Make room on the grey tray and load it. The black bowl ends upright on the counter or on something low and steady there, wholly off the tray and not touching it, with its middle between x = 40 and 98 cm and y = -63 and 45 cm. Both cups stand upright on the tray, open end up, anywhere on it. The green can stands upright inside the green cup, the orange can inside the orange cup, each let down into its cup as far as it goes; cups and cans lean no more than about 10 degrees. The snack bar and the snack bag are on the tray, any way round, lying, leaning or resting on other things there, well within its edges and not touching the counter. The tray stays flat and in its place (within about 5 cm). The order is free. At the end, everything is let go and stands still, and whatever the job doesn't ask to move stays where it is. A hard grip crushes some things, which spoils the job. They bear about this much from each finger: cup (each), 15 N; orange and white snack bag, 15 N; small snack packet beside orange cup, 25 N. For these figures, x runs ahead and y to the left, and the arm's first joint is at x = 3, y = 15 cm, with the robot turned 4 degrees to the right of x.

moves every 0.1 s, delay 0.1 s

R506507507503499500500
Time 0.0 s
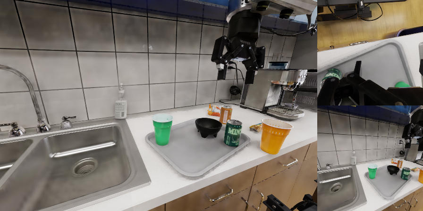C517 R553514340490597478404484476087e605408251

R512514515505498500500
R525529530511497499500
R537541542515496498500
R545550549518495498500
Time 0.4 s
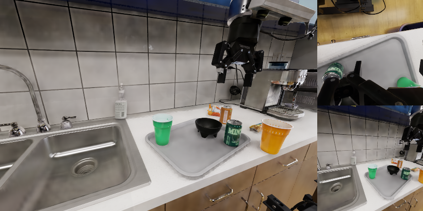C517 R557520347490599487405487473087e604408253

R549554552519494498500
R548554552519493497500
R547553551519493497500
R538543542515494497500
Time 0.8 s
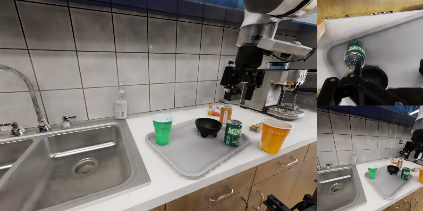C517 R570535363491599506406494467087e602408261

R530535533512494498500
R518521521507496498500
R510510512504497498500
R505502507503498499500
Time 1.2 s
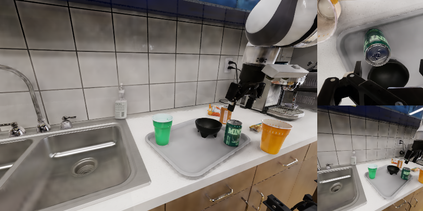C517 R577544370493599514407498463087e600408270

R504498505502498499500
R504497504
R504497504
R504497503
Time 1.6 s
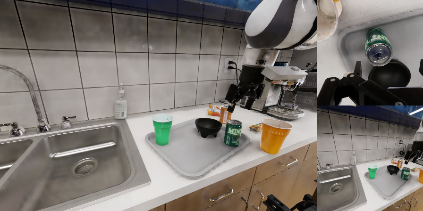C517 R577544370493599515407499462087e600408272

R504498503
R502498502
R501498501
hold
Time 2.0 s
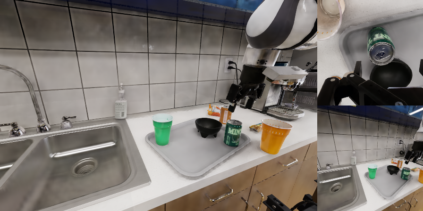C517 R578544371493599516408500462087e600408272

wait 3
R500512502
R500524506
R499541510
R498555512
R497555511
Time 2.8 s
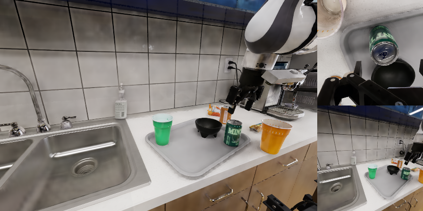C517 R579550373493598517408501461087e598409278

R495549510
R493533508
R491520507
R491510505
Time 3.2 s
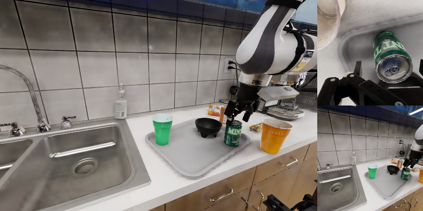C517 R580561374494599516408501461087e595412288

R492506503
R492505501501501502460
R492505500500501502460
R494505500500501501460
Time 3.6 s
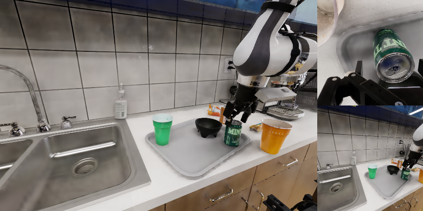C517 R578561375493598516408500461074e594413290

R497505500500501500466
R499503501500501500476
R499502500500501500482
R500502500500501500482
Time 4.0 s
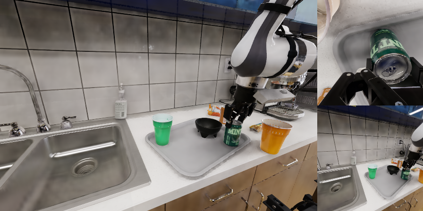C517 R578561375493598516408500462058e594413290

R500502500500500500482
R500502500
R500502500
R500502500
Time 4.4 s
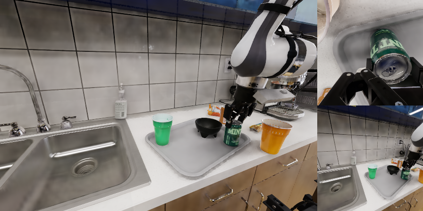C517 R578561375493598517408500462058e594413290

R500502500
R500502500
R500502499
R500502499
R500502499
R500502499
R499491499
R499480499
R488460491
R479441483
R465429470
R456424459
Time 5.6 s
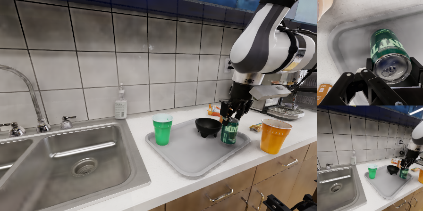C517 R571554374493598516408500461058e595411284

R448428454
R445435452
R443443461
R442449472
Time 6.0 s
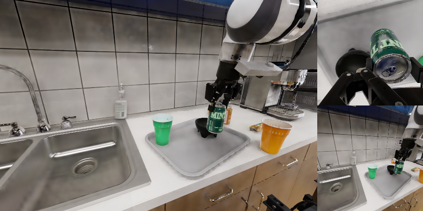C517 R549538364490598516408497460058e597408269

R439456488500502497490
R436460501500502496490
R436468519500502496490
R435476532500502496490
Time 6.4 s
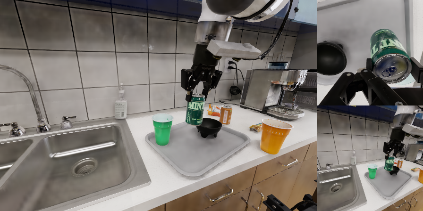C517 R527527360489598516408497460058e594408267

R441487547499502496490
R445495556499502496490
R459499554499502495490
R471499547500502495490
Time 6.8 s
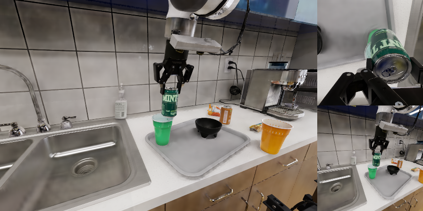C517 R507526371489598515408496460058e586411279

R487495533500502495490
R499490520501501495490
R507485511501501495490
R511482507502501495490
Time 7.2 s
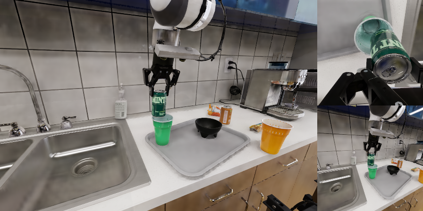C517 R501530378489598513408495460058e581415289

R513481505502501495490
R513482504502501495490
R513484503502502496490
R511487501501502498490
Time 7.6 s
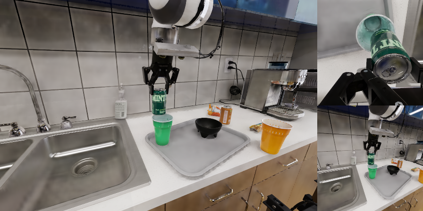C517 R502527379492599515408498461058e581415289

R509492500
R507497499
R505501499
R503504498
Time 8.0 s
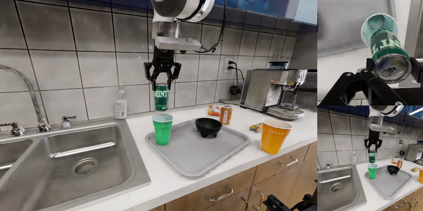C517 R504524380493599515408499462058e582414288

R502504498
R501503498
hold
hold
